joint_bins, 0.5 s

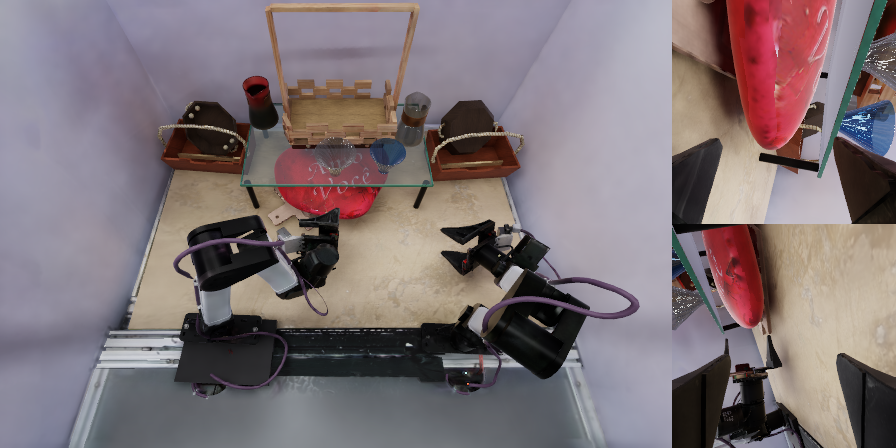R joints -36 69 13 6 -60 43, 241 -282 82, 76 51 -39, -31 -24 -92, 85. L joints -63 108 26 58 -59 -110, 287 31 78, 98 -2 -22, 22 -1 98, 91. Camera -144 12 857, 48 1 -88, 4 -100 1

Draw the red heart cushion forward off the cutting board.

126 133 128 129 127 127 238 128 128 128 128 128 128 255
